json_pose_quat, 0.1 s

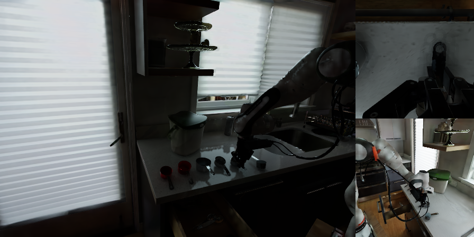R 497 -180 29, 0 0 -100, 31 95 0, 18. Camera 52 613 543, 76 -59 -29, -61 -80 3
{"arm": {"position": [0.497, -0.180, 0.029], "rotation": [0.002, 0.156, 0.988, -0.002], "gripper": 0.018}}

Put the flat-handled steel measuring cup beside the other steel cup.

{"arm": {"position": [0.500, -0.185, 0.027], "rotation": [0.002, 0.149, 0.989, 0.000], "gripper": 0.000}}
